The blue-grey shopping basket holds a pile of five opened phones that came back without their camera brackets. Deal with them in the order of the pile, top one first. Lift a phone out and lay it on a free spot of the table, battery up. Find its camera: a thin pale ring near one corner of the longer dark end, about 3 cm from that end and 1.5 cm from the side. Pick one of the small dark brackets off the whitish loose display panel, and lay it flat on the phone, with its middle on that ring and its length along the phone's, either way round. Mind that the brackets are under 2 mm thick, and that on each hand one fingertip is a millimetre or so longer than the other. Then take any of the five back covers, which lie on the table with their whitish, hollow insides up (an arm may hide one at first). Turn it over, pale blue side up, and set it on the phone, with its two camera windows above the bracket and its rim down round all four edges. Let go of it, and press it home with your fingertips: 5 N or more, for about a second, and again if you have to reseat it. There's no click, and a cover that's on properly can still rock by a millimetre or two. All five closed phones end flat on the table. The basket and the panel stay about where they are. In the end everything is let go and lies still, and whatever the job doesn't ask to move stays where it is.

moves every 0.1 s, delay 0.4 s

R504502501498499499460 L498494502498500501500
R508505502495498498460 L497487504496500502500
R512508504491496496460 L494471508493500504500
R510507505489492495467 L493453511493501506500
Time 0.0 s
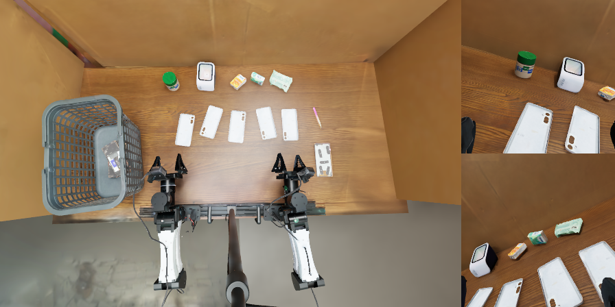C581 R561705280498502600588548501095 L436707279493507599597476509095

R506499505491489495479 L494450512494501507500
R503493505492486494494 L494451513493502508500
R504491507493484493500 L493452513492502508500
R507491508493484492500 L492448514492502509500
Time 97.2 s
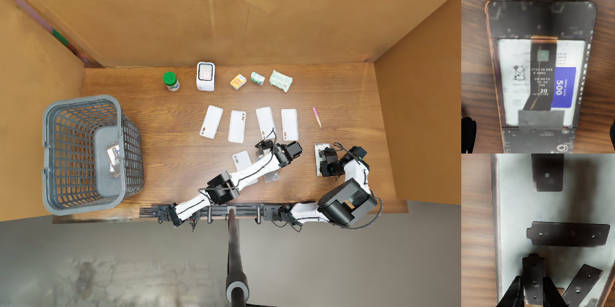C581 R615755266495600499599505512013 L548746275500600500596500528095

R499493501502500498500 L493501504500501501500
R502483504505500496500 L487500509500503501500
R504476506506500494500 L475499517500505501500
R506470508508500492500 L466496522500507500500
R507467509509500491500 L466486526502509498500
R499468506507499493500 L468475527503511496500
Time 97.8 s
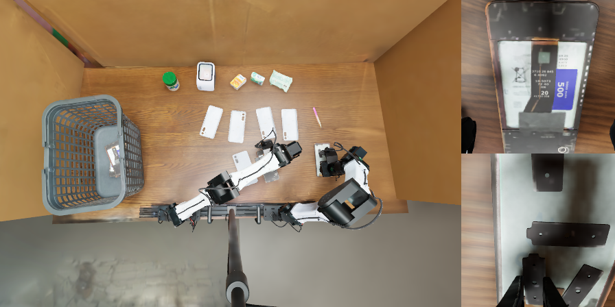C581 R615755266495600499599505512013 L547747276499600499596501528095

R491469503504499496500 L470473526504512495500
R486470499503499498500 L469477525503512496500
R488475501502499498500 L476481518503510497500
R478480500502498498500 L476483519503511497500
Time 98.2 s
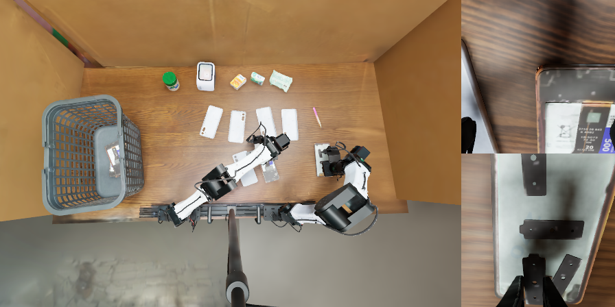C581 R617750268501600504599499512013 L535752283495600496597506524095

R466485498501497499500 L474482520503511497500
R457487494500497499500 L469481524503512497500
R465491492 L476481520503509497500
R466492492500500500500 L476481520503510497500
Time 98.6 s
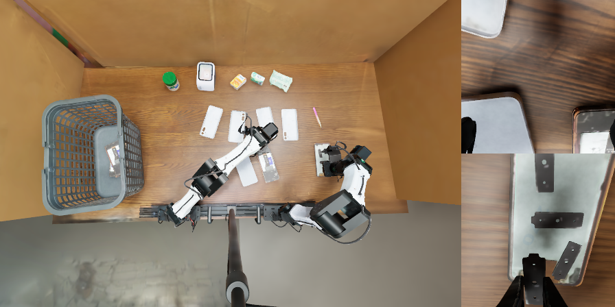C581 R614744268502600505599498513013 L525749291496600496599504516095

R463493490499499500500 L474481520503511497500
R456493489499498500500 L470480522504512497500
R467493491 L475481518504509498500
R467494490499500500500 L475481518503510498500
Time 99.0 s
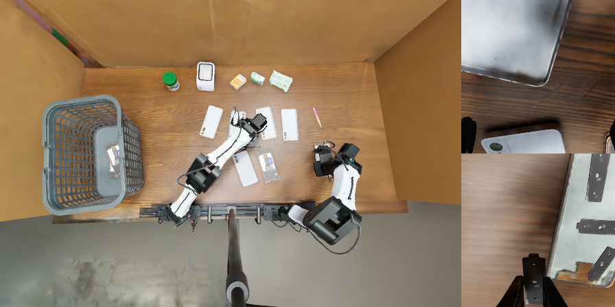C581 R603742268501600505599498517013 L516748299497600496600504509095

R464495489 L473481520503511498500
R457495488498499500500 L470481525504512498500
R468495490 L476480522504509498500
R469496489499501500500 L477480524505510497500
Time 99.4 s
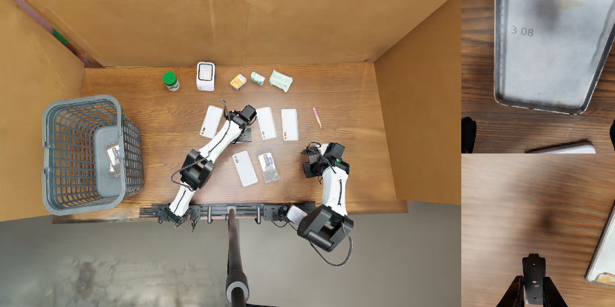C581 R591742267499600503598500521013 L507747306498600496600502501095

R465496488499501500500 L476481525505511498500
R459496487499500501500 L471483527504512498500
R469495489 L477486523503509499500
R473498489499503501500 L476491522502510499500
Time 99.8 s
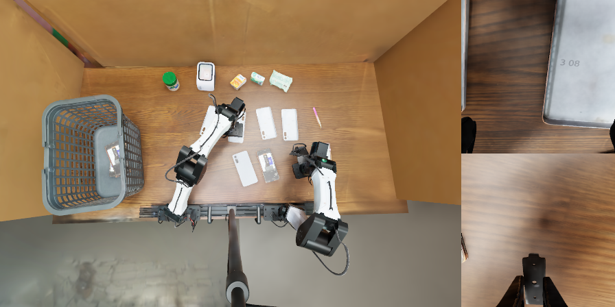C581 R579742266498600501597502524013 L497746312498600495600502494095

R473500489499502501500 L475496522501511500500
R472502489 L473497523501511500500
R478501489500502502500 L477497520502509500500
R484505491 L483503516502508500500
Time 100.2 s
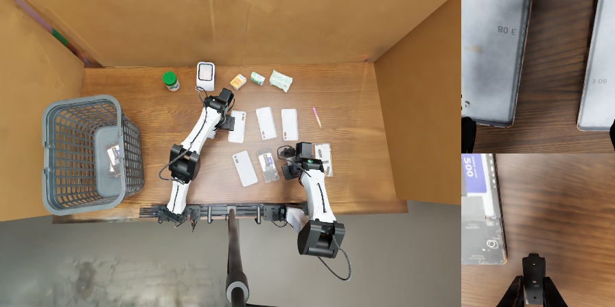C581 R568741264498600499596502527013 L488742320500600498599500487095

R488507493501502501500 L489508511502507500500
R489508494 L492511509501506500500
R492507494500500501500 L493510508501504500500
R495508494 L496507506501503500500
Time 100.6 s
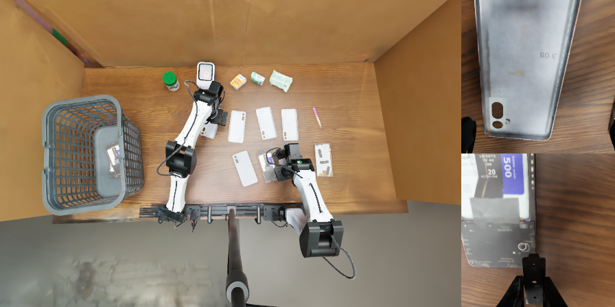C581 R560743262497600497596504528013 L479742327500600498598500479095

R496509494 L499502505
R497509494 L501499504
R497508494 L501498504
R498508494 L501498504
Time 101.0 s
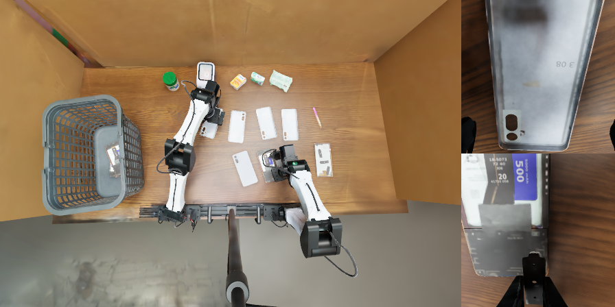C581 R558746262497600498596504527013 L476745329500600497597499475095

R498508494 L501498504
R498505494 L501498502
R498502495 L500499502
R497500495
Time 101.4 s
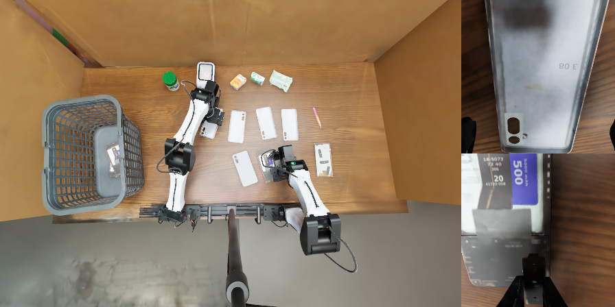C581 R557749262497600497596504527013 L475746329500600497596499474095

R497500496
R497499495
R498499495
R498499497
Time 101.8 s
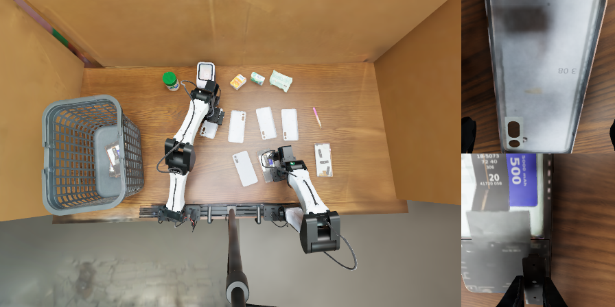C581 R557751261497600497596504527013 L476746330500600498596499473095

R499498499
R499497500
hold
hold
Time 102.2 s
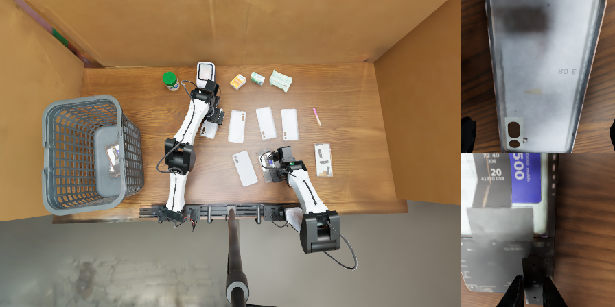C581 R557751260497600496596504527013 L476746330500600498596499473095

hold
hold
R501502499 L499503496500501500500
R501504500499500499500 L499507494
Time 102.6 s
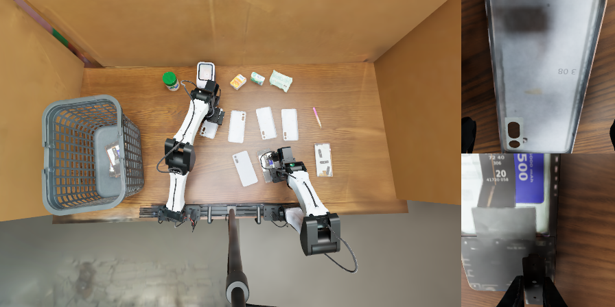C581 R557751261496600498596504527013 L476746330500600498596499473095

R501504500 L498504492
R501505500 L499498494501502500500
R501506501498500499500 L499495496502502500500
R502507501 L499494496502502500500
R501505501 L499493497
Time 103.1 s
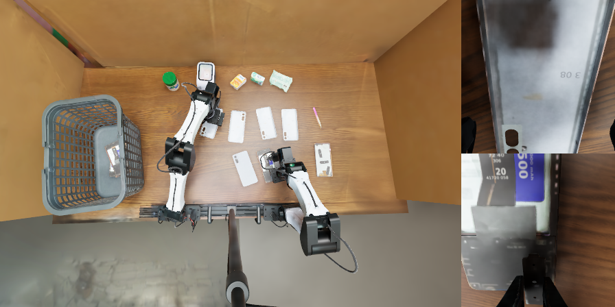C581 R557751260496600498596504527013 L475750329500600497596499473095

R502505502499500499500 L500492498
R502507502498500498500 L500490500
R502508502 L500489500
R502507502 L500489501
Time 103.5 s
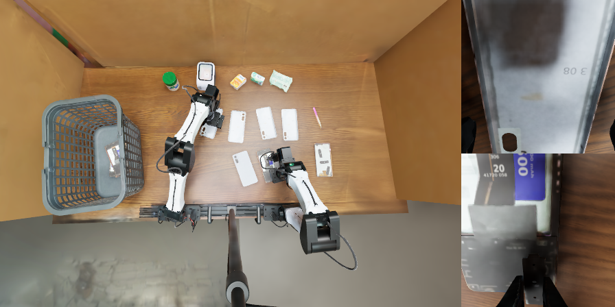C581 R557752260496600496596505527013 L475752327500600496596499471095

R502506503499500499500 L500489501
R502507502 L501490501
R502506501 L500494500
R502504501
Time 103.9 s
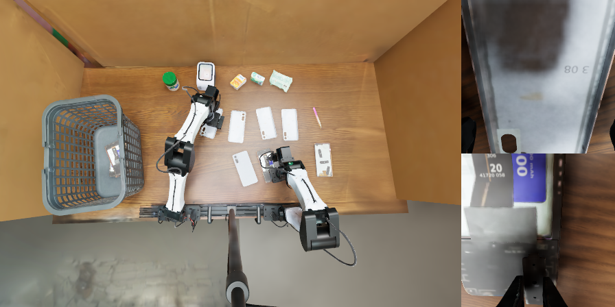C581 R557753260496600495596505527013 L475752327500600496596499471095

R502504501 L500502498
R502503501 L500502498
R502503501
R502503501
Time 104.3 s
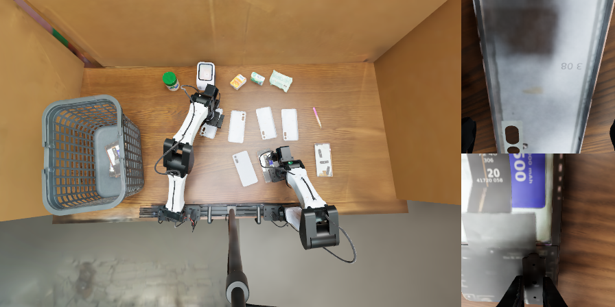C581 R557754260497600494596505527013 L475749327500600499596499471095

R502502501
R502502501
R502502501
R501502501
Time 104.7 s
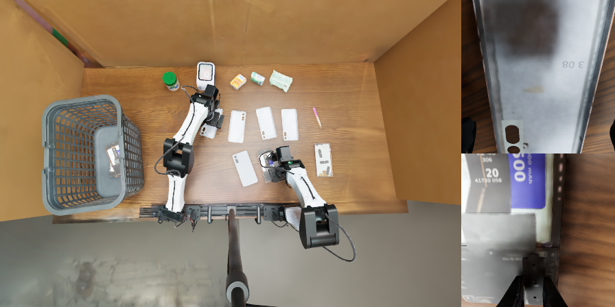C581 R557754260497600494596505527013 L475750327500600498596500471095

R501502501
R501502501
R501502501
R501502501
R501502500
R501502501
R501502501
R501502501499500499514 L500504500
R501502500499500499508 L500507500
R502501501 L501510500
R504502501 L501511501
R503495505504500498500 L500512501
R502490508507500499500 L500512501
R502486511509500499500 L500512500
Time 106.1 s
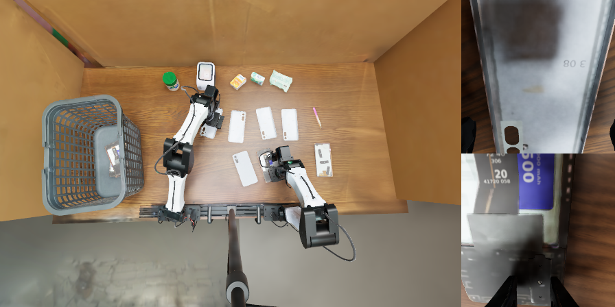C581 R556754260495600494596507527022 L475751327500600498596500471095

R502488510508500500500 L500510499
R502489509507500500500 L500509499
R501489508507500500500 L500507500
R500488509508500500500 L501506501
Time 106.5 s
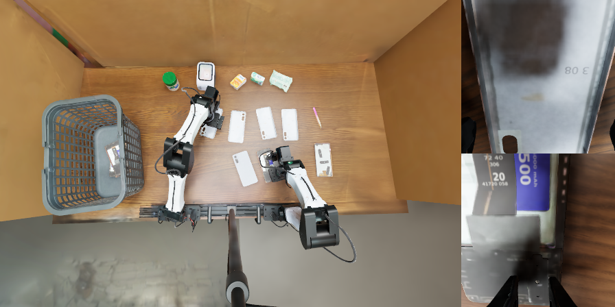C581 R556753261495600496596505527022 L475753327500600499596500471095

R501488509508500500500 L500506501
R501488509507500500500 L500507501
R501488508507500500500 L500506501
R501491507506500500500 L500506500
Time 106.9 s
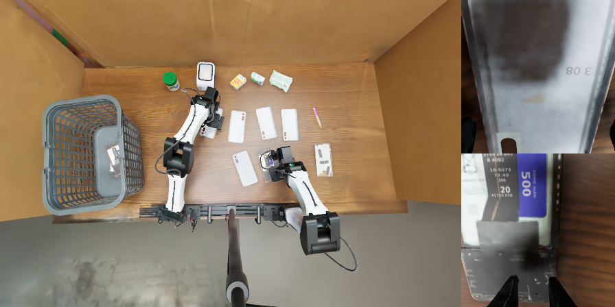C581 R556751263495600502596504528022 L475753327500600498596500471095

R501492506505500499500 L500506499
R501495504503500499500 L500506500
R502495504503500499500 L500506499
R502495504503500499500 L500504500
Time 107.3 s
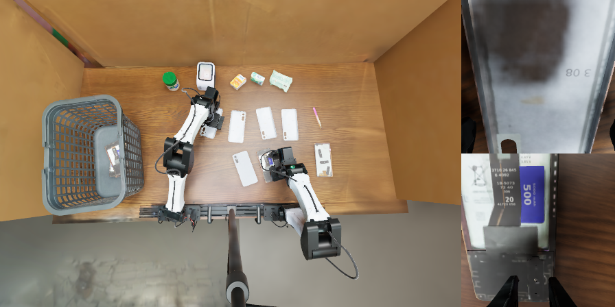C581 R556748265494600507596504528022 L475753327500600499596500471095

R502495504
R501496503
R501497503
R501498502
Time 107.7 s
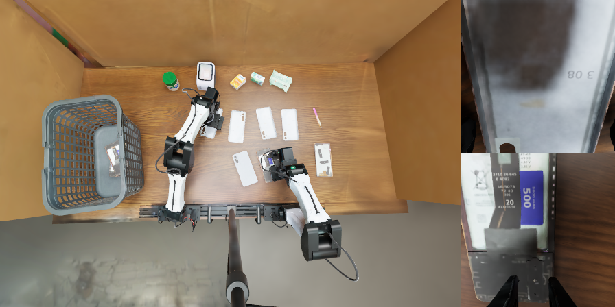C581 R556748265494599508596503528022 L475755327500600498596500471095

R500498501
R500498501
hold
hold
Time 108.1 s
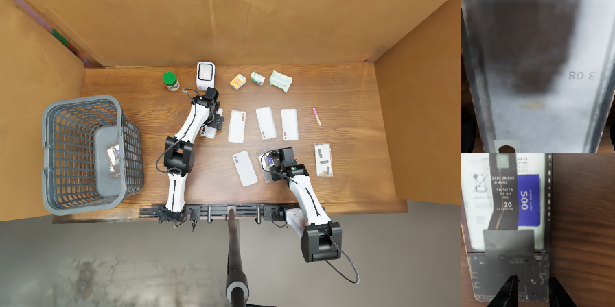C581 R556747266495599510596502528022 L475755326500600498596500471095

hold
L500499501500500500495
L500499500500500500495
L500500500500500500492
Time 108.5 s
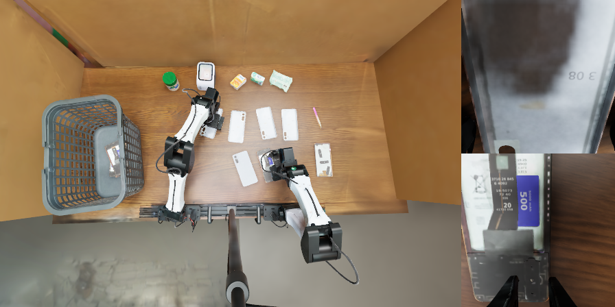C581 R556747266495599511596502528022 L475755327500600498596500471095

L500500499500501500492
L500500499500501500492
L500500499500500500492
L499500499500500500492
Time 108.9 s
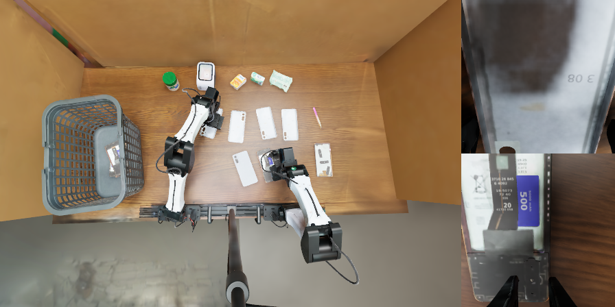C581 R556747266495599511596502528022 L475755327500600498596500471089

L500500499500500500495
L500500499500501500495
L500500499500500500506
hold
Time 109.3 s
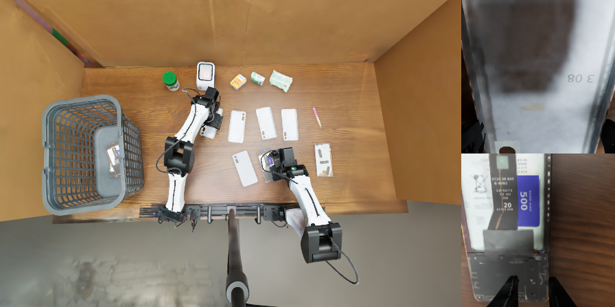C581 R556747266495599511596502528022 L475755327500600498596500471081

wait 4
R497488501501501504540 L500491501502500499500
R495477501502502507540 L501482504504500498500
R491474504505503513540 L501473503504500498500
R486479505506503518534 L502465503504500498500
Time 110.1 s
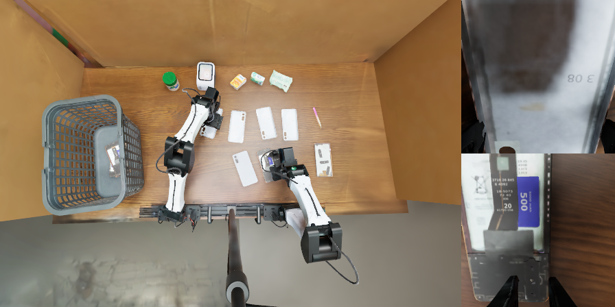C581 R556747266495599511596502528022 L475755327500600498596500471081

R483485501505502522523 L505452499505500492500
R480486500505502524507 L509443498507500486500
R478486499505501525500 L513444492508499478500
R477487497505500526500 L514455484507499473500
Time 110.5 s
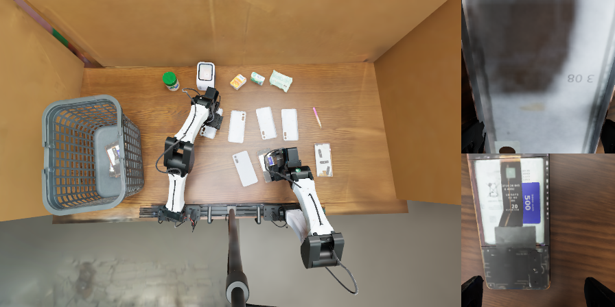C581 R556740267490598515596506526079 L475754327500600498596500471081

R476487496505499526500 L516466479505499471500
R475488495505499526500 L518472475503500470500
R474488495506498526500 L521470475504502469500
R474488495506498527500 L521467475505502468500
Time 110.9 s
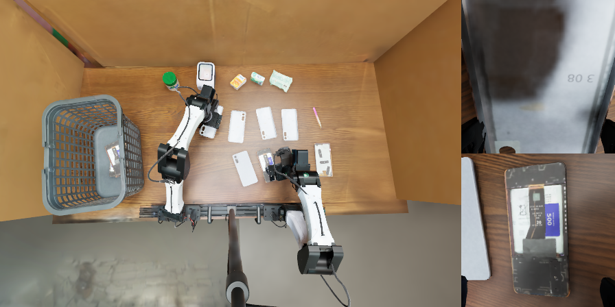C581 R552734269471593524594524523094 L476742325511599504595491471081

R474487494506497527500 L522464474506503468500
R474485494506496527500 L522463472506503468500
R473483494506495527500 L523463471506504468500
R473482494506495527500 L522462470505505468500
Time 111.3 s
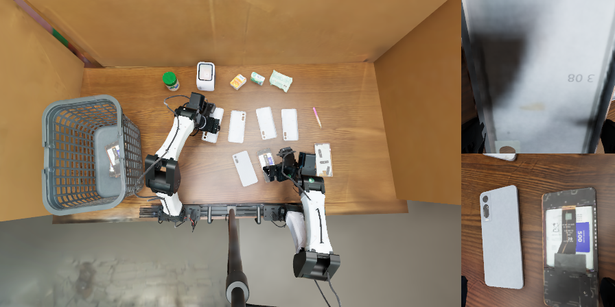C581 R547728270452581533587542525094 L479737317536593509590468471081

R472481494505494527500 L522461468505505468500
R473480493504494527500 L522460467505505468500
R473479492503493526500 L522459464505506469500
R472479490501491526500 L522458462504508469500
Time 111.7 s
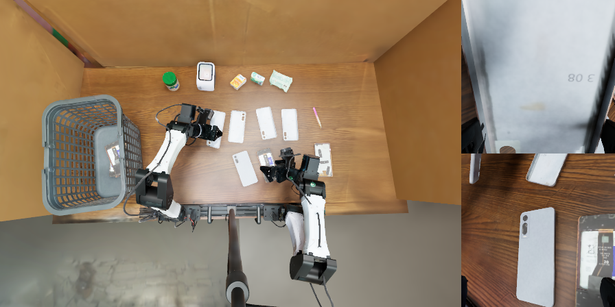C581 R541721271434564539575557533094 L483731309560578515578447466081

R472480489499489525500 L521459461503509470500
R472482488496488523500 L520459460502510472500
R473483487494487521500 L520461457500512474500
R474484487493486520500 L519461456500513475500
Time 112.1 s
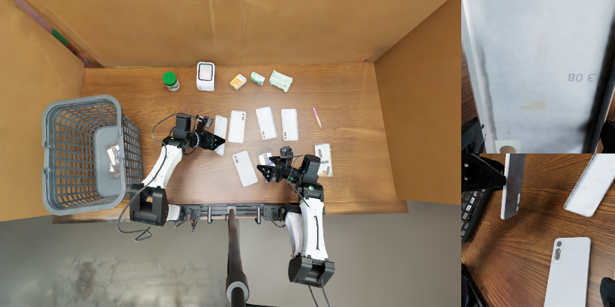C581 R535713273421543543561565546094 L489723300580558519559432456081

R476486487490484518500 L520463454498515477500
R477490486487483516500 L519465453496516480500
R478491488486482514500 L518467453495518483500
R478490488486481513500 L517468454494518484500
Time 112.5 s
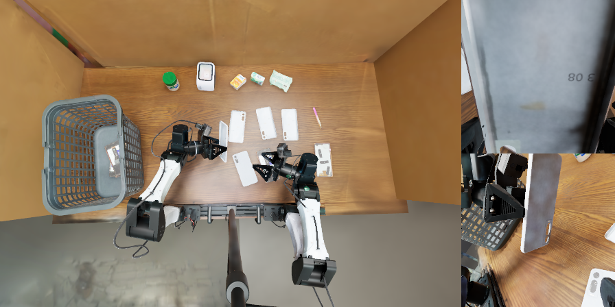C581 R527702274410523538542567561094 L493714291592534518538425445081

R479492488483481510500 L516470454494519487500
R480492488481480508500 L515473453490520489500
R487496491484486505500 L510482466490515494500
R494500493485491502500 L504491478488510498500
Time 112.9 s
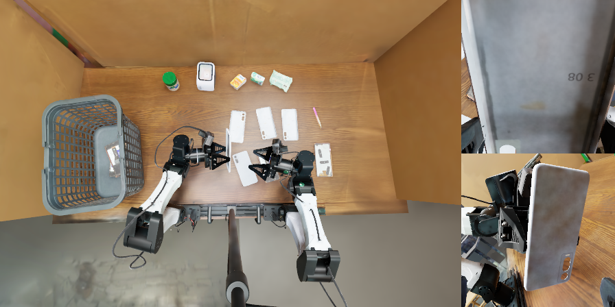C581 R520693274403508523522569569094 L499704279599514507516425436081

R498503494489495501500 L500496488492506500500
R498502496494496501500 L500496490496505499500
R498503497495497500500 L500495491498505499500
R498506497494497500500 L500495492498505500500
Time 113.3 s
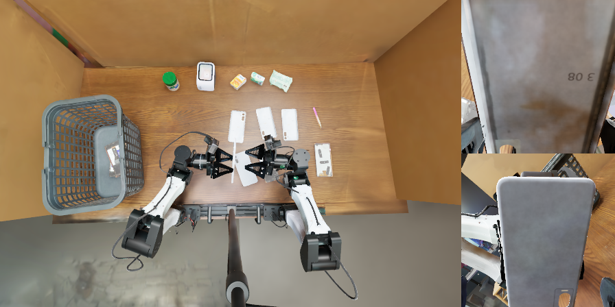C581 R514690272400501507505575566094 L504697269600503493498423436081

R499503498498498500500 L501496493499504500500
R499501498 L501495496502502499500
R500502498 L501495499
L500497501
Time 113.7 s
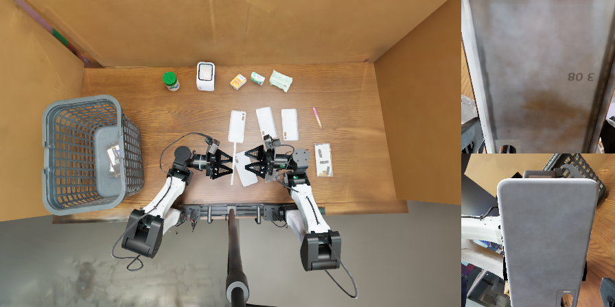C581 R514690272400501505503579561094 L503697268600503490496420440081

hold
hold
hold
hold
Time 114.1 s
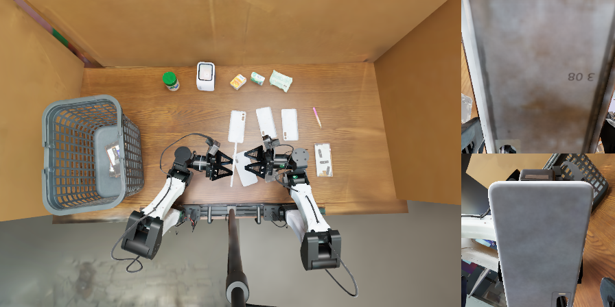C581 R514690271400500503502580560094 L504696266599502488495420440081

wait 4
R498502500
R496502500
R491503500500501499500
R487503502500503499500
R485503503500504499500
R486502505501505499500
R489502506500506499500
R493502506500505499500
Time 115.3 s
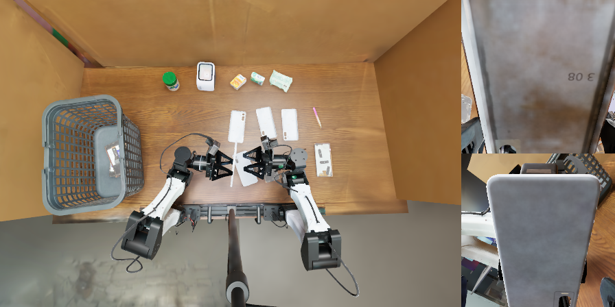C581 R512690270400501501501580560094 L504696266599502488494420440081

R494502506500505499500
R493502505500504499500
R491502504500504499500
R491501504500504499500
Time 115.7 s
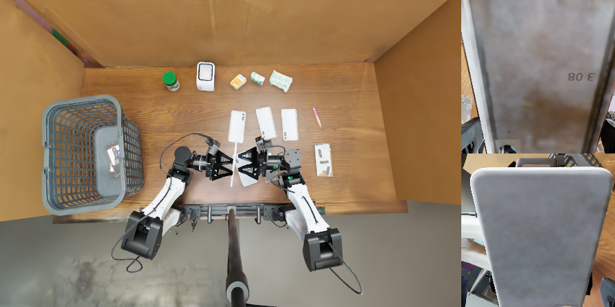C581 R508691270400502502503580560094 L504695266599502488494420440081

R494501505500504499500
R497501505500504500500
R499499505501503500500
R499500504
